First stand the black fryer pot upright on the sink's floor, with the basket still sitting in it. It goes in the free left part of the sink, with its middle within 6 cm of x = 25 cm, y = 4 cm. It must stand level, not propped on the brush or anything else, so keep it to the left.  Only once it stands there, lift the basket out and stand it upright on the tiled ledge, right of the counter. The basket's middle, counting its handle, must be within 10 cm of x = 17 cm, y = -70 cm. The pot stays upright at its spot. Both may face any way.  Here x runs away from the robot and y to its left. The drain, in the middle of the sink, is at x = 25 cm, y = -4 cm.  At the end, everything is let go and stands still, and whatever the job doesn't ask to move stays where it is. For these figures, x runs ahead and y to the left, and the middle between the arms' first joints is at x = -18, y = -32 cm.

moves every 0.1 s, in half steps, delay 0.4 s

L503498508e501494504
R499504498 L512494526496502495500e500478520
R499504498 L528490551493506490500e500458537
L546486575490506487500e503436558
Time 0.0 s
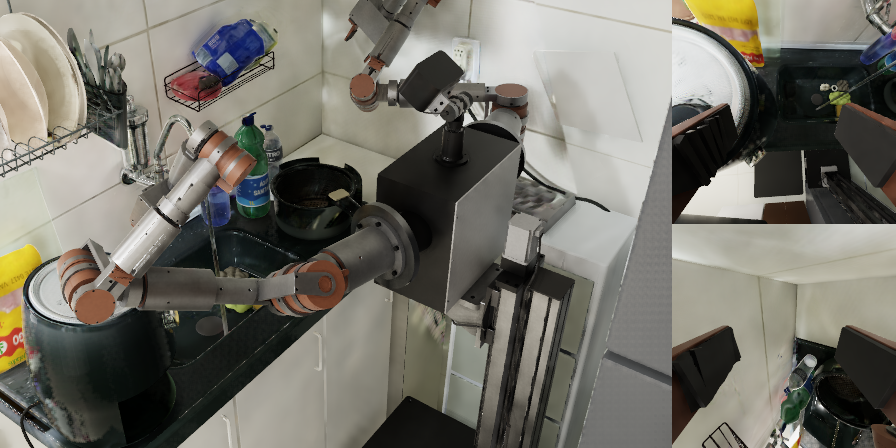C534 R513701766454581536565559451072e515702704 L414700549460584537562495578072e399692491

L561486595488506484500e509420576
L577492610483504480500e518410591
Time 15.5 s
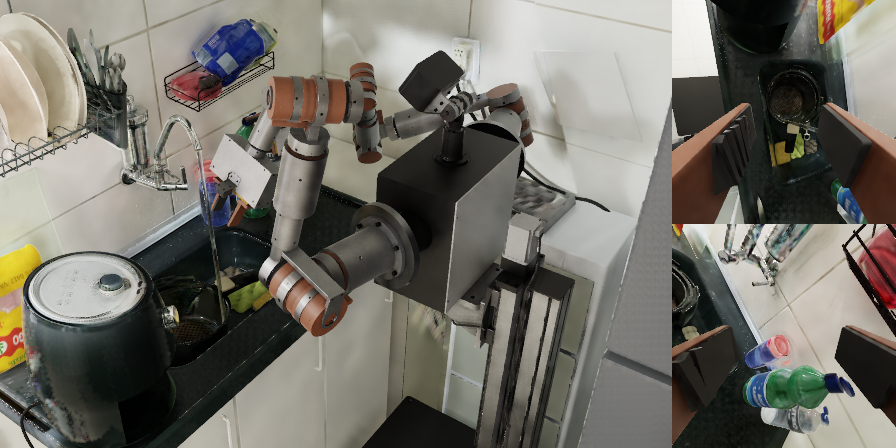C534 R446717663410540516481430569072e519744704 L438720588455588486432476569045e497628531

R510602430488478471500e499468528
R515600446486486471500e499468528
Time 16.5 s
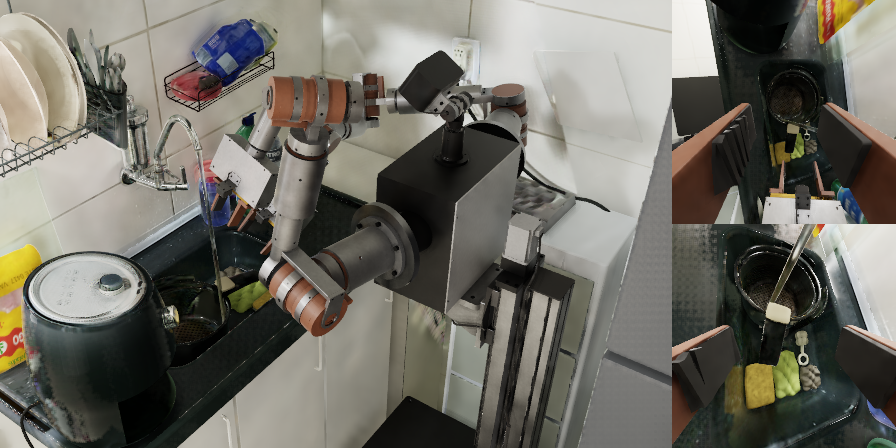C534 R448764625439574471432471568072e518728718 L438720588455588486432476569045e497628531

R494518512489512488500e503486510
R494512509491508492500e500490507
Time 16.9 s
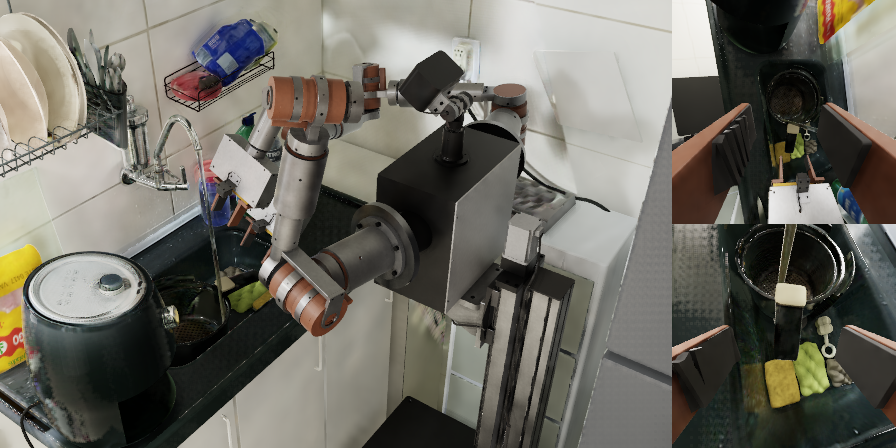C534 R448773626449579465435492576072e519723721 L438720588455588486432476569045e497628531

hold
hold
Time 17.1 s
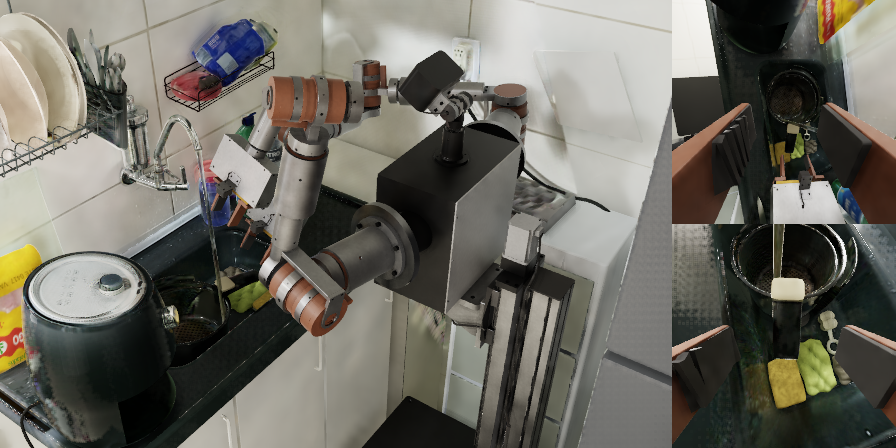C534 R448774627451579463438498578072e519722722 L438720588455588486432476569045e497628531

hold
hold
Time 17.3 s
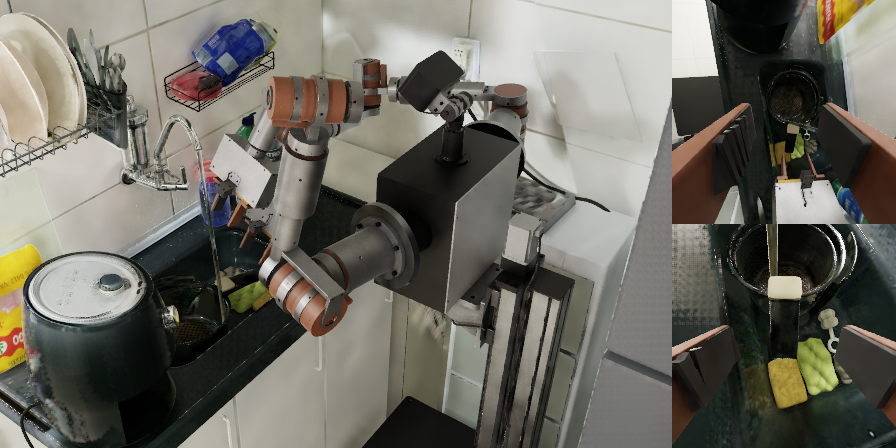C534 R447775627451579463439499579072e519721723 L438720588455588486432476569045e497628531

R490514493e498510491
R465546476497502500500e492532463
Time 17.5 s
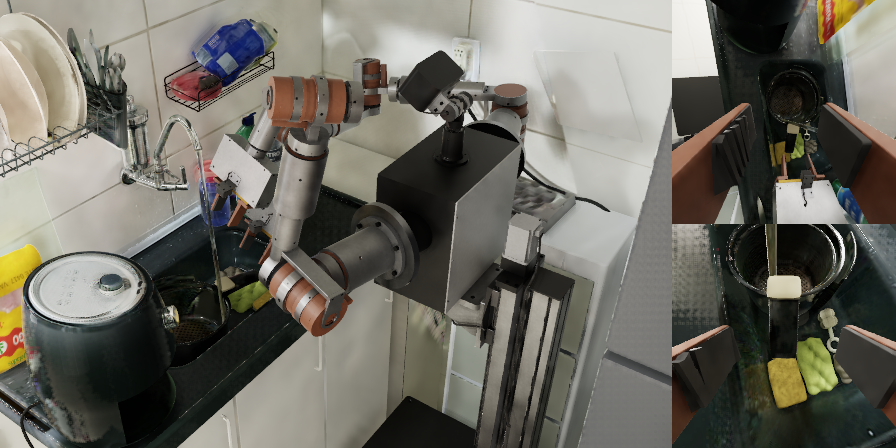C534 R447775628451579463439499579072e519721722 L438720588455588486432476569045e497628531

R443582457e491556434
R444606452500502500500e492566416
R459602456502502499500e497560420
R479570468e500540443
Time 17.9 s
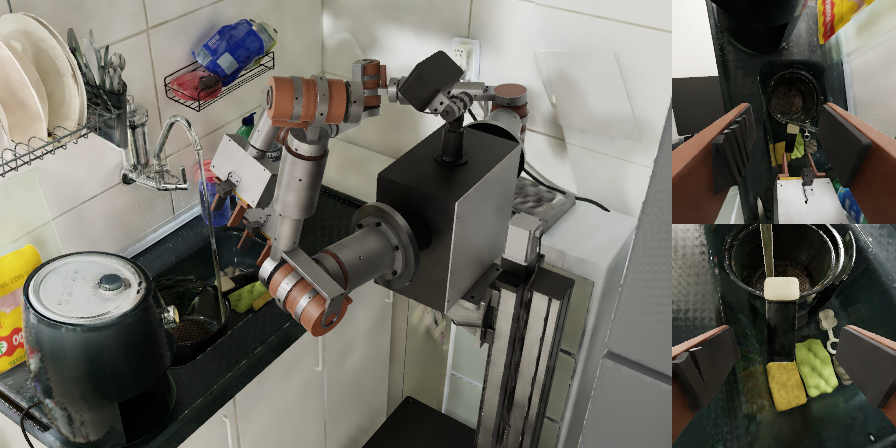C534 R444777627451579463440500580072e519722720 L438720588455588486432476569045e497628531

R495530484e501516474
R499506496
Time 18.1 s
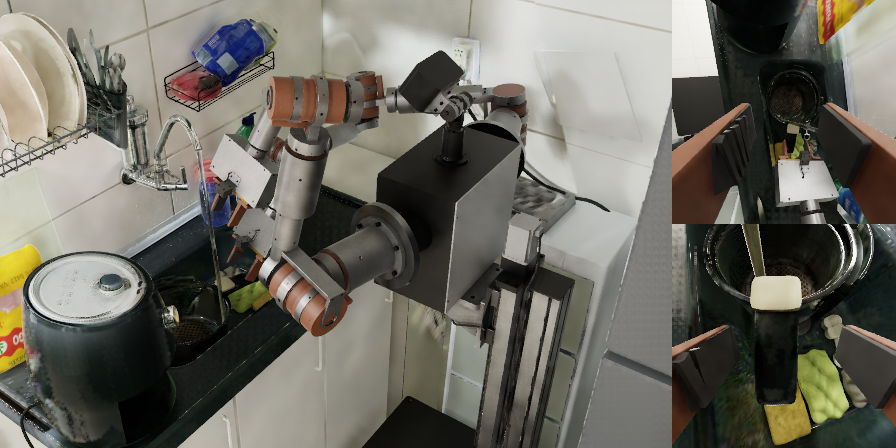C534 R438786622450579463441500580072e518728713 L438720588455588486432476569045e497628531

R500500500
hold
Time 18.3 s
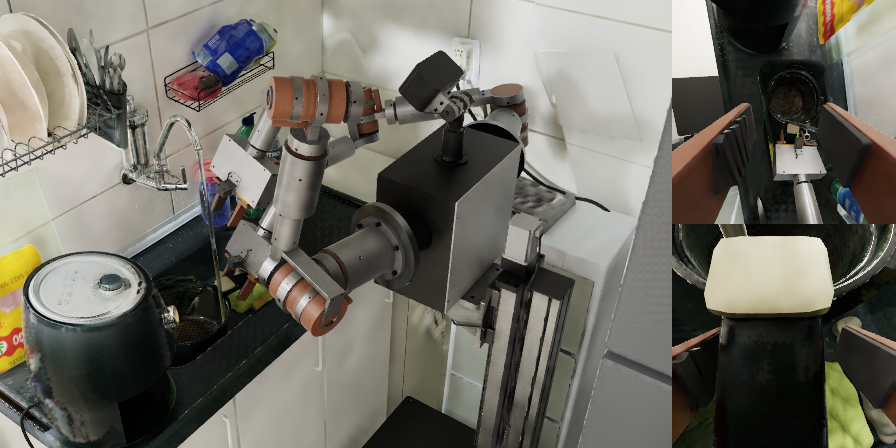C534 R434796619450579464441500581072e517734706 L438720588455588486432476569045e497628531

hold
R500500500500500500460
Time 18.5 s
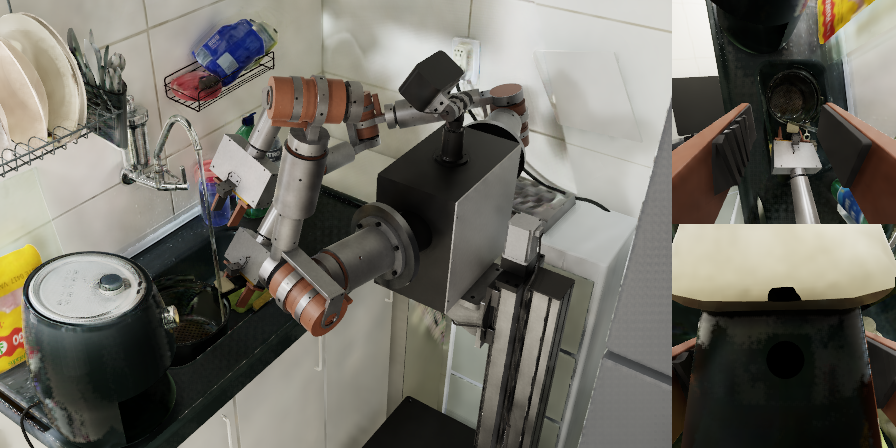C534 R433798617451579464441500581072e518735704 L438720588455588486432476569045e497628531

R500500500500500500460
R500500500500500500460
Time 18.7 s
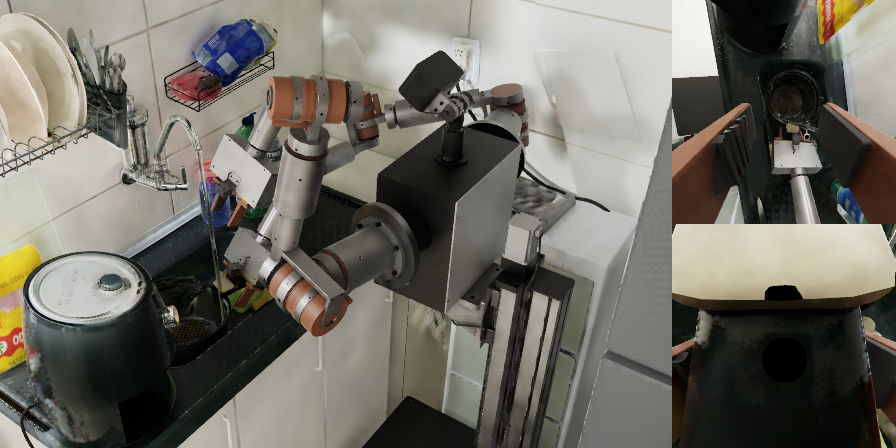C534 R433798617451579464441500581072e518735704 L438720588455588486432476569045e497628531

R500500500500500500460
R500500500500500500460
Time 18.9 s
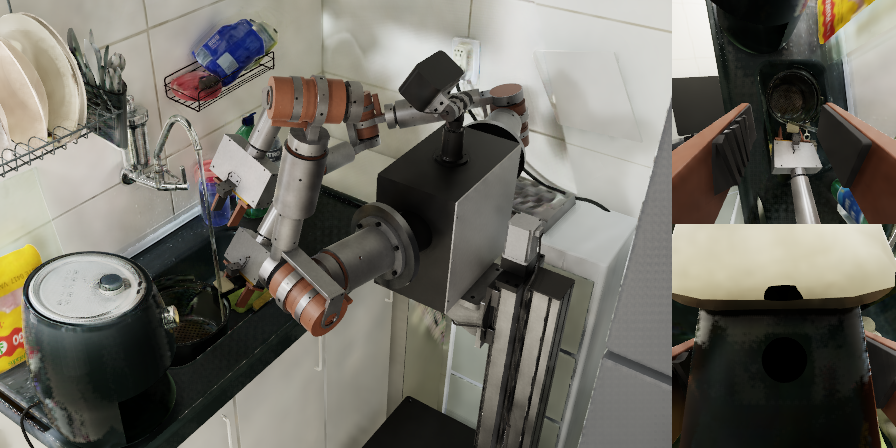C534 R433798617451579464441500581062e518735704 L438720588455588486432476569045e497628531

R500500500500500500460
R498462497
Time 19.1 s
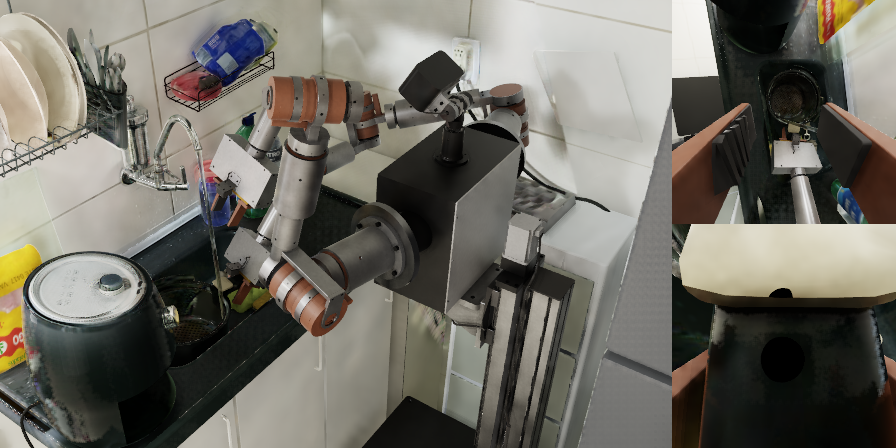C534 R433798617451579464441500581042e518735704 L438720588455588486432476569045e497628531

R494422495500502500490
R494404495501504502490
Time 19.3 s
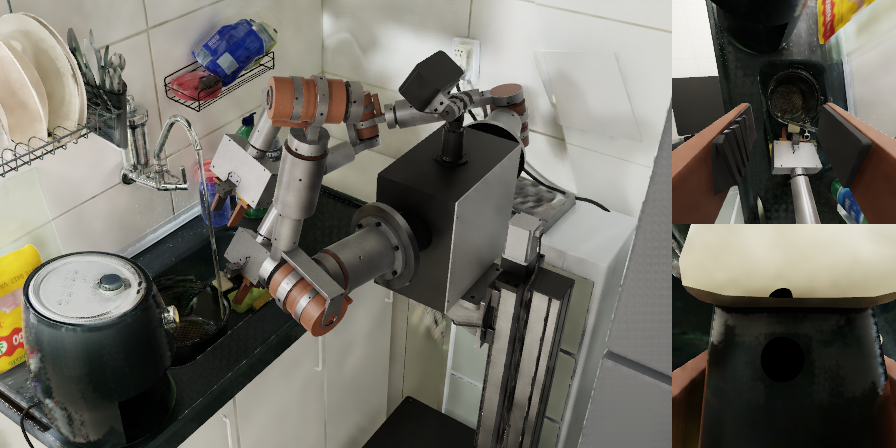C534 R433798617451579464441500581042e518735704 L438720588455588486432476569045e497628531

R500404493501504502490
R501406492498504501490
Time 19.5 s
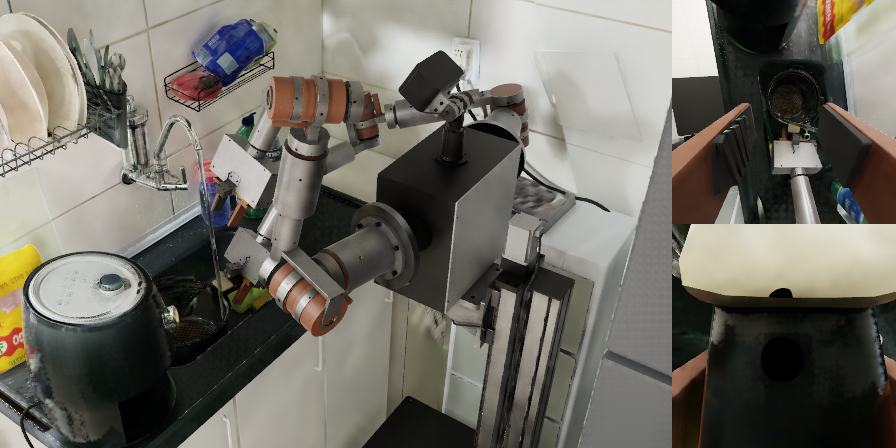C534 R433797618451580465441499581042e517734704 L438720588455588486432476569045e497628531

R502410493498506501490
R501416494
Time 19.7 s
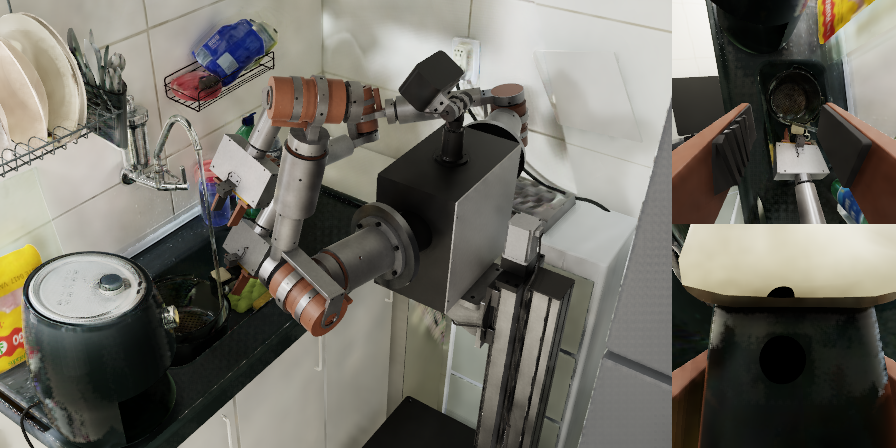C534 R433789618451580466442499582042e517729704 L438720588455588486432476569045e497628531

R500422493501504502490
R501456494
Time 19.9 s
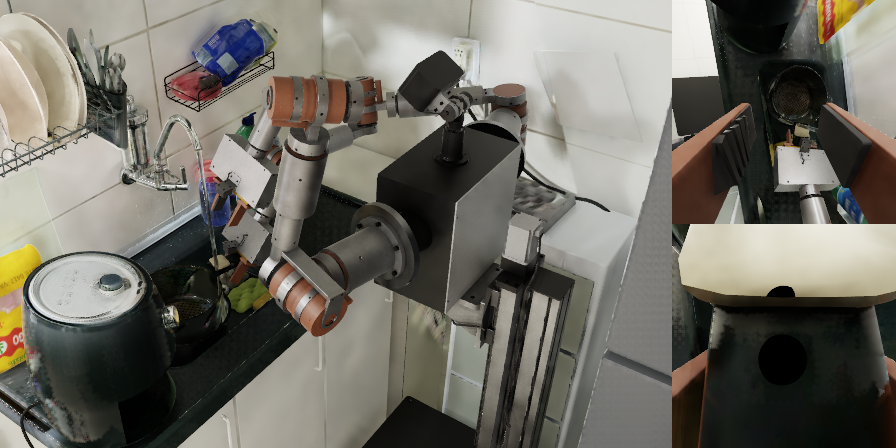C534 R433779617450580467444499583042e516724703 L438720588455588486432476569045e497628531

R500486497
hold
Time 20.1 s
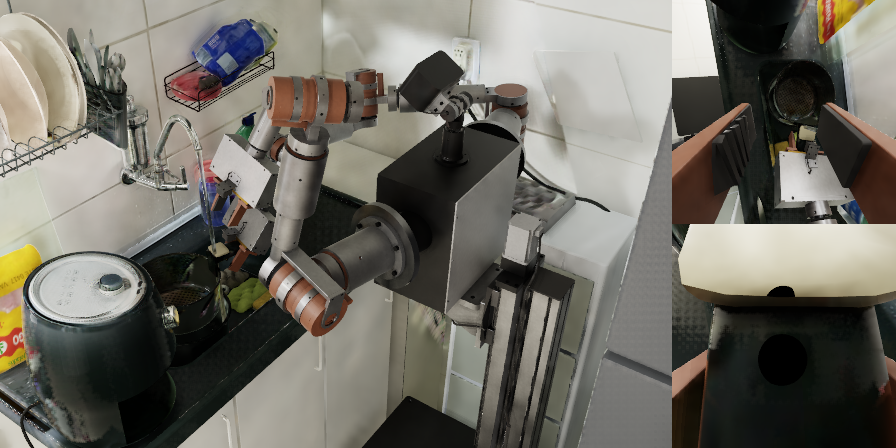C534 R433770616449580468446500584042e516718702 L438720588455588486432476569045e497628531

hold
hold
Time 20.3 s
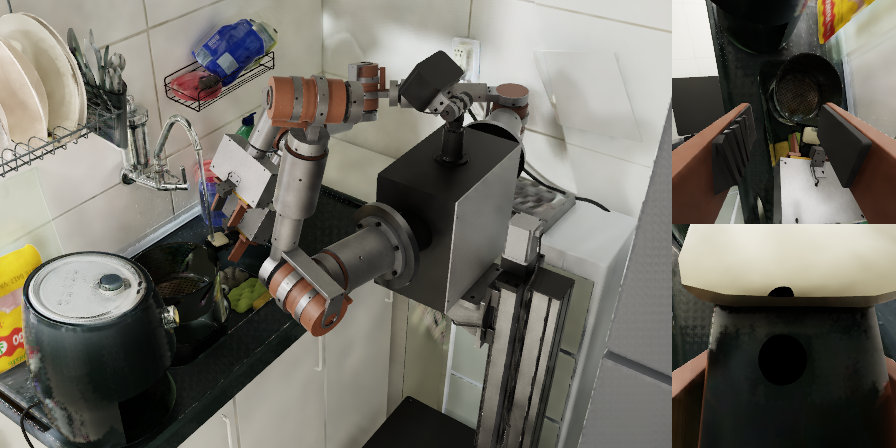C534 R434763615449580468446499584042e516714701 L438720588455588486432476569045e497628531

hold
R503494498e500494500
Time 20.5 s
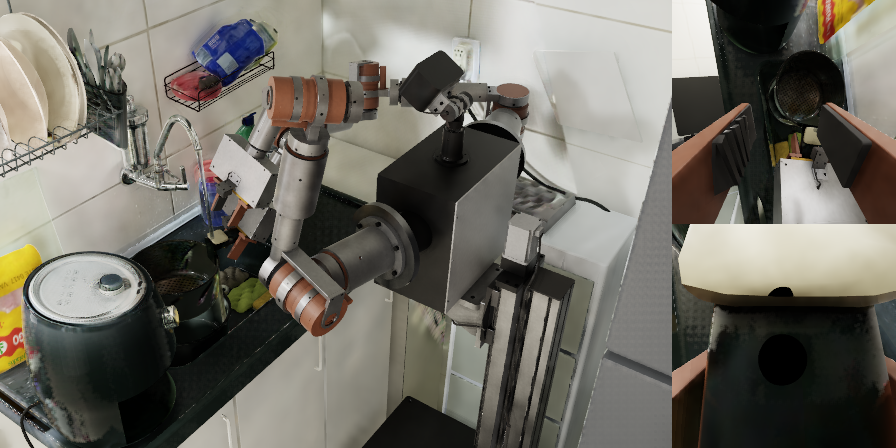C534 R434762615448580468446499584042e516713701 L438720588455588486432476569045e497628531

R511482494499502498490e501480502
R524468489497504500490e502460503
R538454484497504500490e506440505
R552448486499506496490e512422503
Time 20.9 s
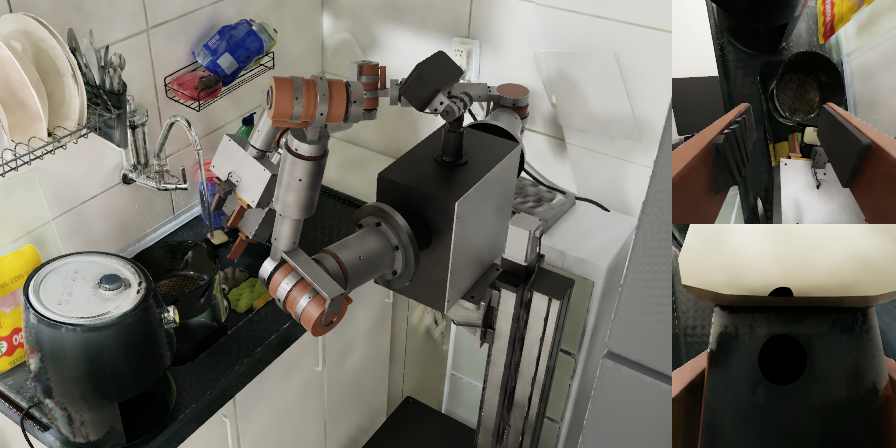C534 R434762615449580468447499584042e516713701 L438720588455588486432476569045e497628531

R563448491500510493490e520406500
R576452498501514492490e529394498
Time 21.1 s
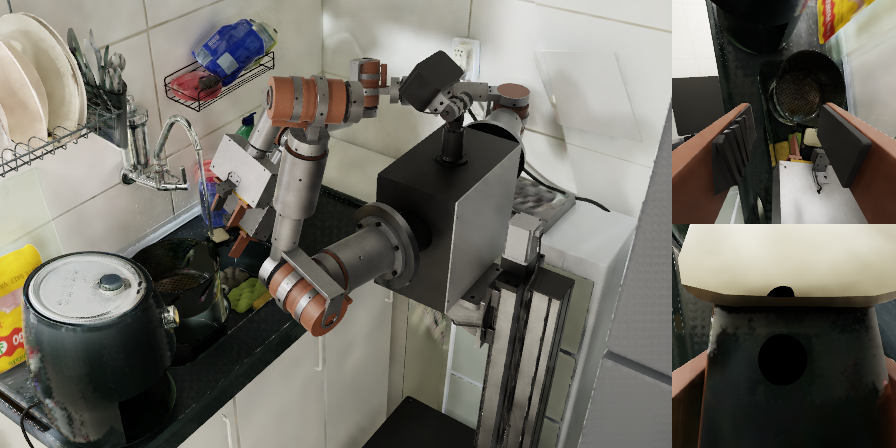C534 R436760614449580468448500585042e516710701 L438720588455588486432476569045e497628531

R584458512504520489490e539386496
R590468530509526488490e550380490
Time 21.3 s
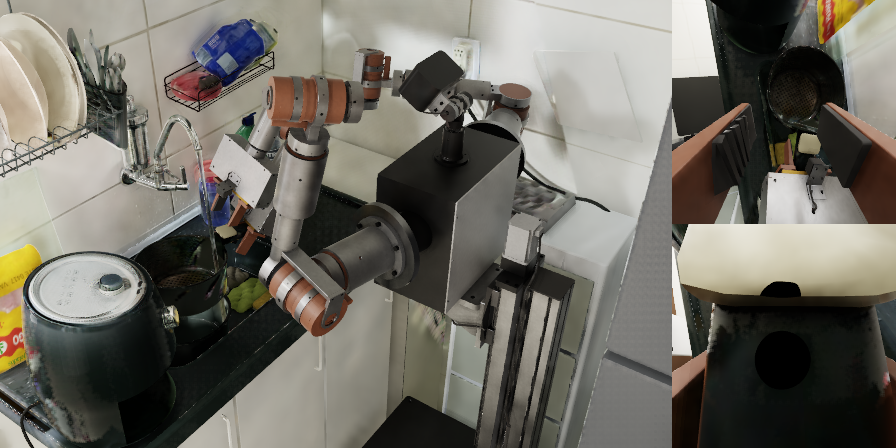C534 R441755612449580468450503586042e517703702 L438720588455588486432476569045e497628531

R593476548510532487490e562376486
R593480565512538486490e575378484
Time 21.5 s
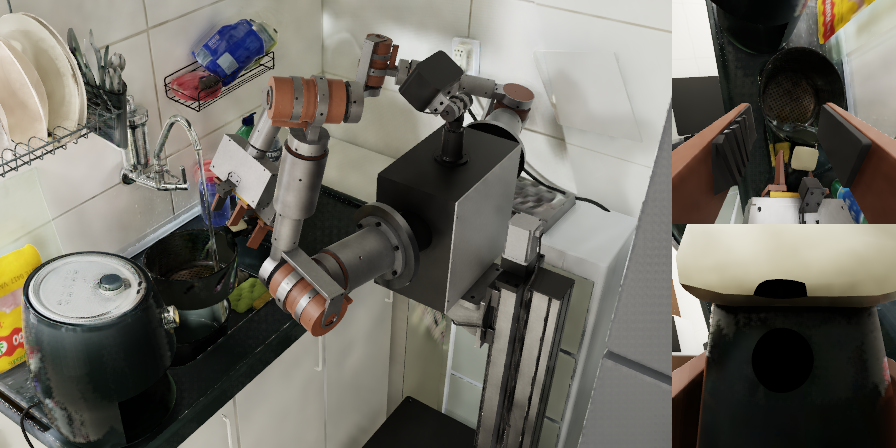C534 R449750611451582470454505589042e519693702 L438720588455588486432476569045e497628531

R591482582513546488490e584384479
R588484594513554490490e594392475
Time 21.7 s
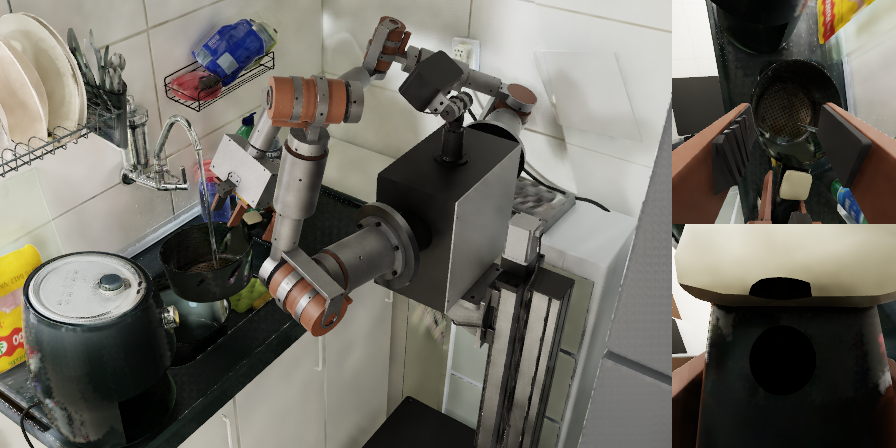C534 R458747612453585475462506592042e524681701 L438720588455588486432476569045e497628531

R585482601511560494490e601400472
R582478603509562498490e606412468
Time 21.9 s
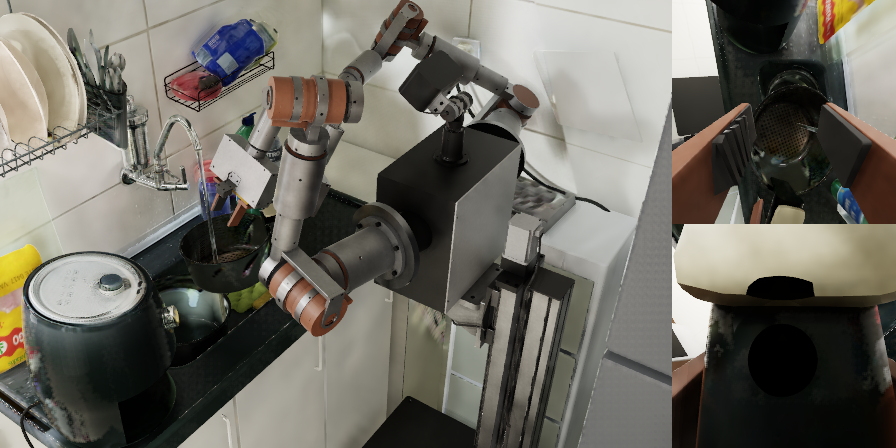C534 R470745617456588484475505597042e531669700 L438720588455588486432476569045e497628531

R578476601508562501490e606426468
R572474596507562502490e602440466
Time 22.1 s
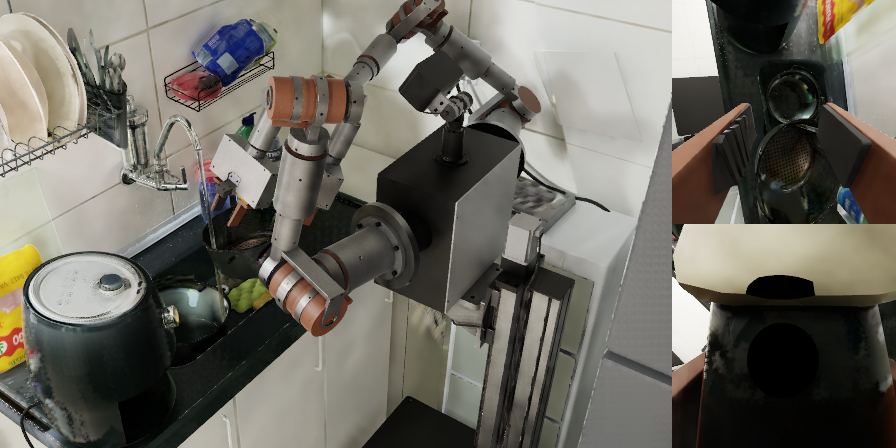C534 R480744626459591496494502600042e540657698 L438720588455588486432476569045e497628531

R565474584504558505490e594452469
R557476570502552509490e584464475
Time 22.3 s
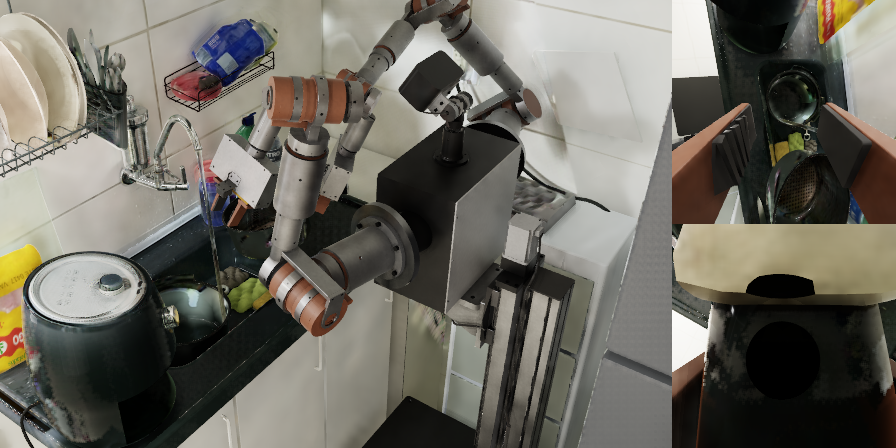C534 R490743637462592508518499598042e550647695 L438720588455588486432476569045e497628531

R547480553502542509490e569474479
R533484538502530506490e551484482
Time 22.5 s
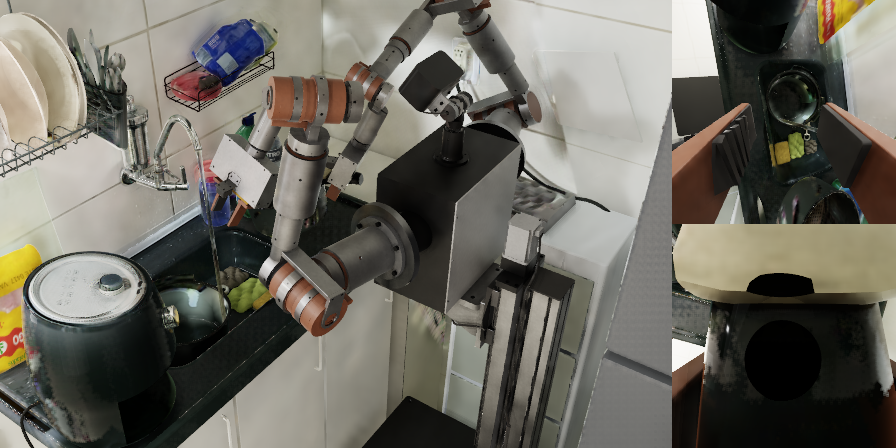C534 R498741648465592519541496591042e561639691 L438720588455588486432476569045e497628531

R520490523500518503490e530490490
R506494508498506501490e513496498
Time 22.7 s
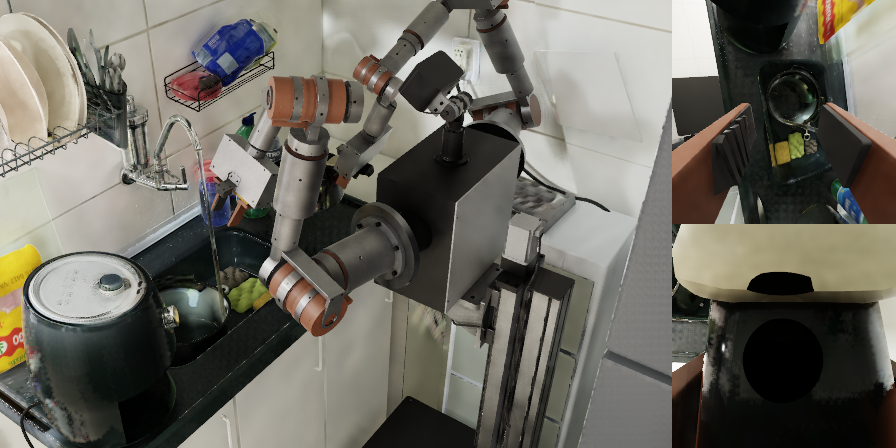C534 R505738656468591527560497580042e571635688 L438720588455588486432476569045e497628531

hold
hold
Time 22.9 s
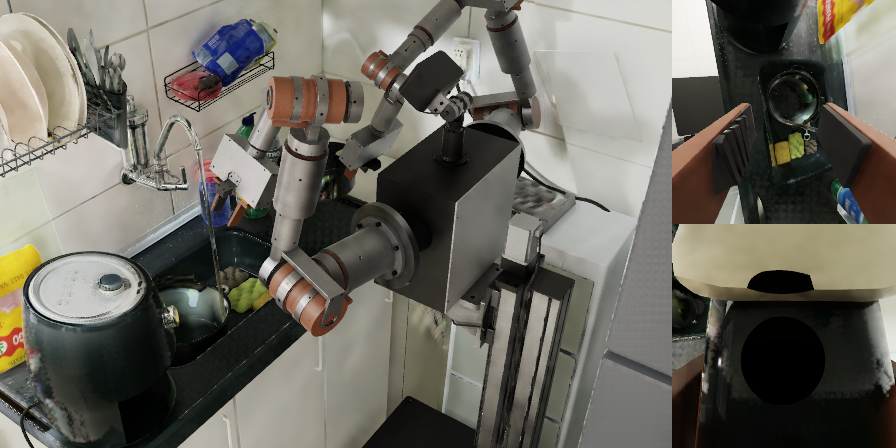C534 R509737661470590532571499571042e577633686 L438720588455588486432476569045e497628531

hold
hold
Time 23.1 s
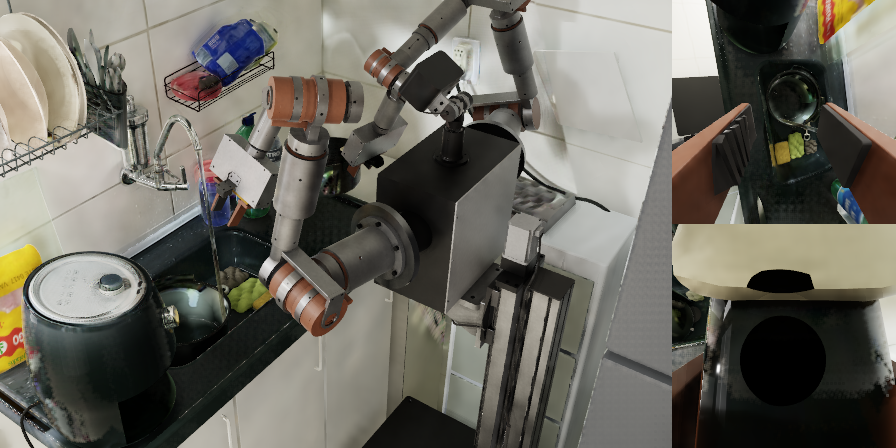C534 R511736663471590533574499567042e580632686 L438720588455588486432476569045e497628531

R498506511503502500490e499500498
R495524536505508504490e492502499
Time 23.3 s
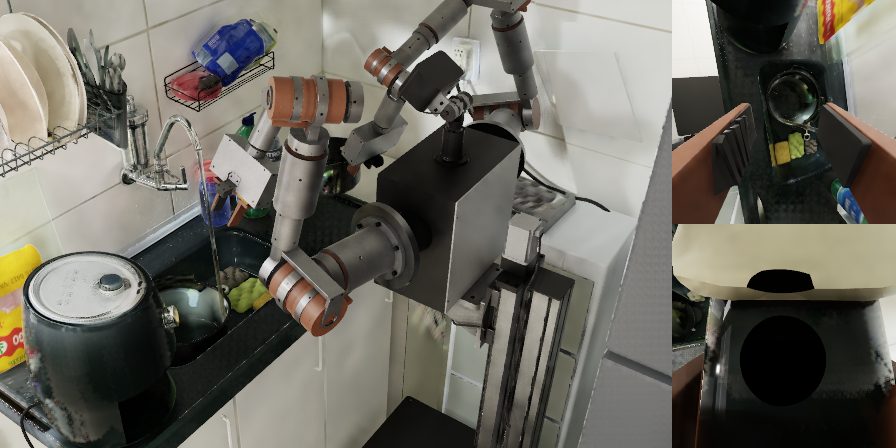C534 R511736663471590532574500567042e580632686 L438720588455588486432476569045e497628531

R494544569509514508490e484504502
R497560597512518509490e476506505
R506570615514520509490e471510504
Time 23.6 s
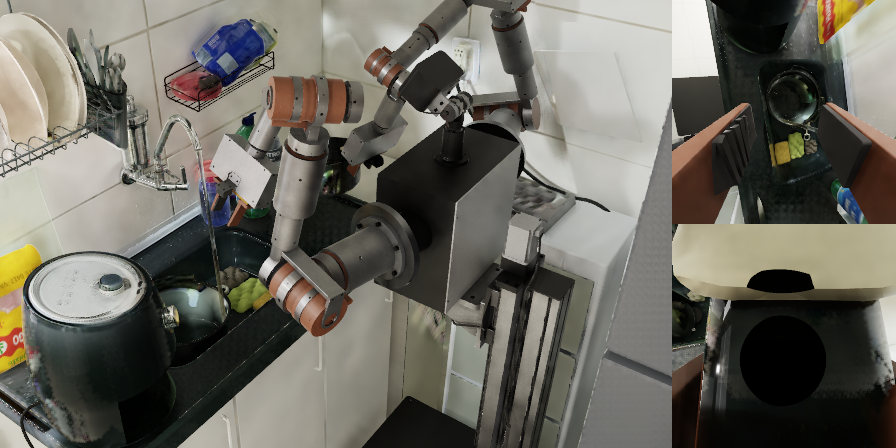C534 R511736663471590533574500567042e580632686 L438720588455588486432476569045e497628531

R519578626514520509490e467512502
R533578628513518508490e465512504
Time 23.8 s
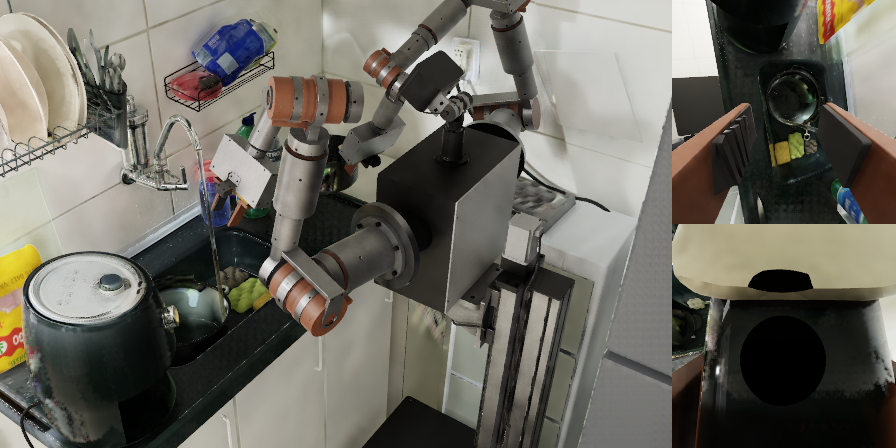C534 R509738668469588536577501564042e579632686 L438720588455588486432476569045e497628531

R545574621509516506490e465514504
R557568607506512501490e468514504
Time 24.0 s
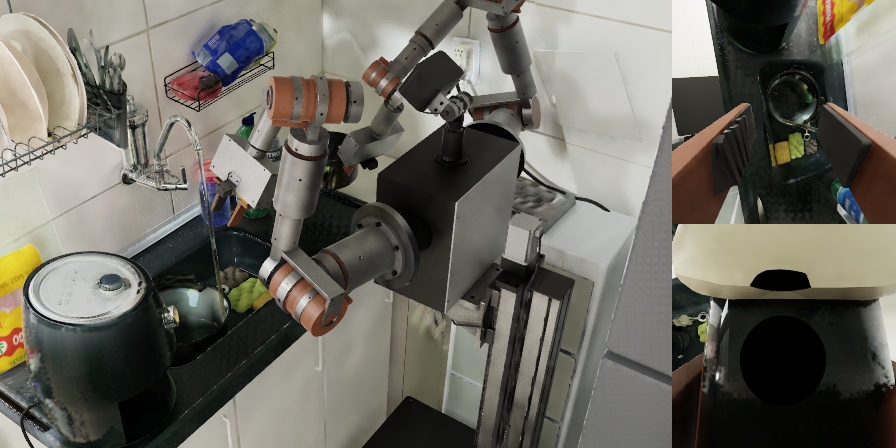C534 R509745679468585542581502558042e577633686 L438720588455588486432476569045e497628531

R564560592504510499490e470512503
R562548573503508498490e474512502
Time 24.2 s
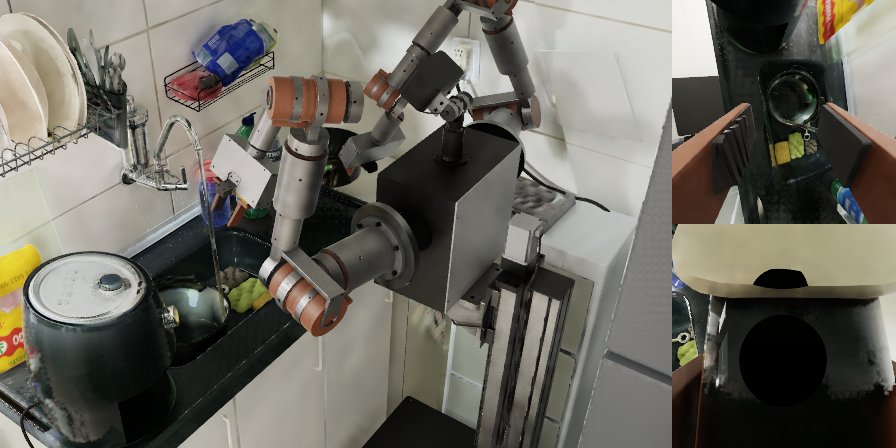C534 R511753693468582548586502552042e573634687 L438720588455588486432476569045e497628531

R552534553501506494490e481508502
R533518530e491504502
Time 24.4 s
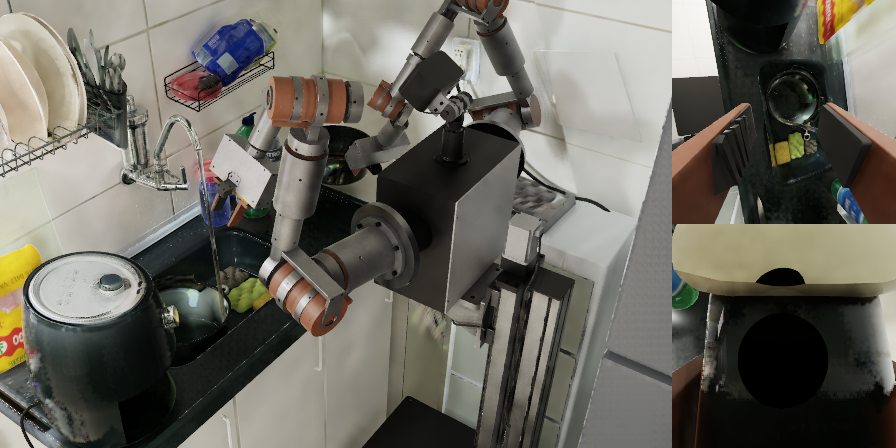C534 R516761705470580552588503547042e570635687 L438720588455588486432476569045e497628531

R513506510e497502500
hold
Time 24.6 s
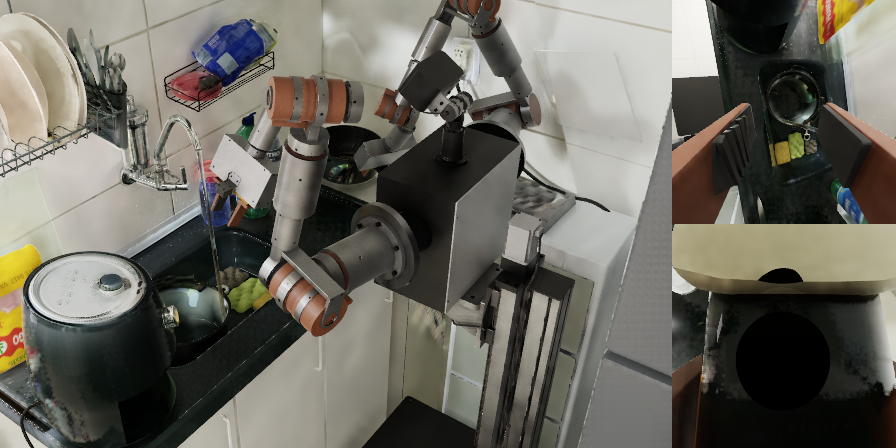C534 R523767714472579554590502544042e567636687 L438720588455588486432476569045e497628531

hold
hold
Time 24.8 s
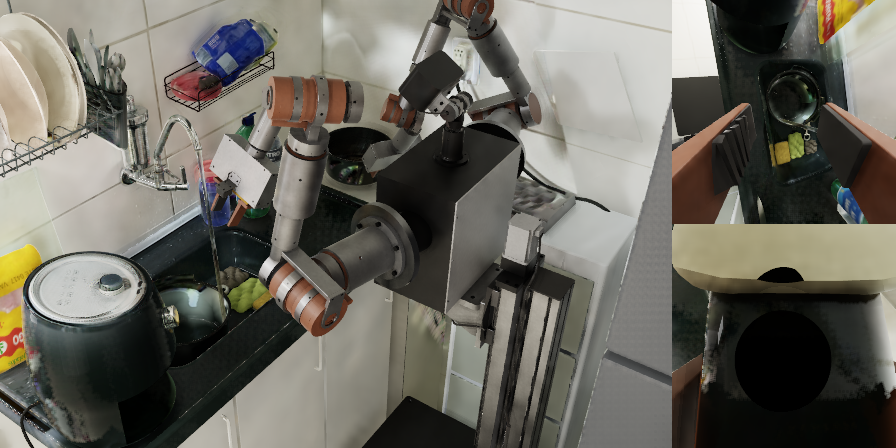C534 R529770719475580555591500542042e565637688 L438720588455588486432476569045e497628531

hold
R500500500498500501530
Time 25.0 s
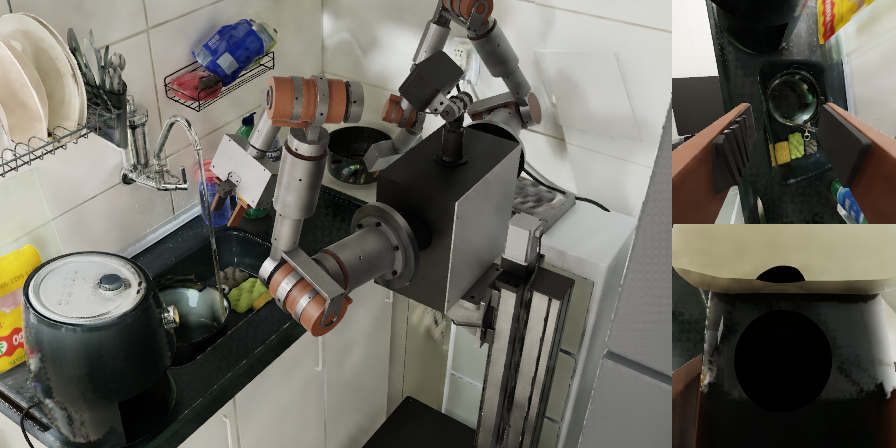C534 R529771720475580555591500542042e565637688 L438720588455588486432476569045e497628531

R500500500500500500530
R500500500500500500522
hold
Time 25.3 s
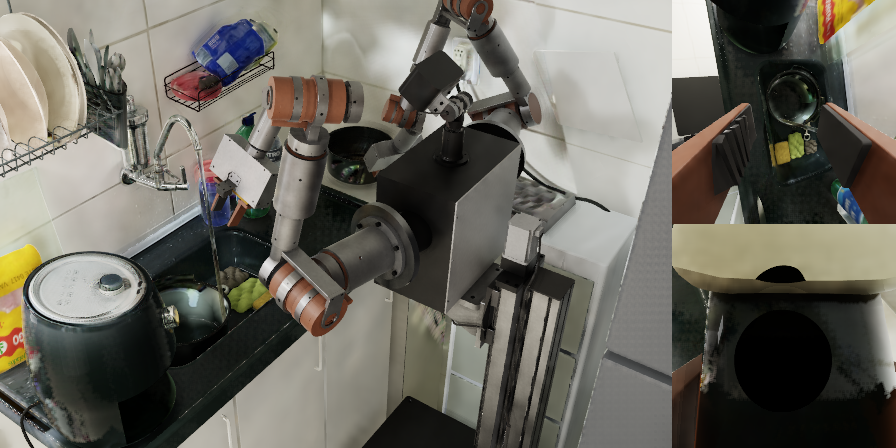C534 R529771720475580555591500542042e565637688 L438720588455588486432476569045e497628531

hold
hold
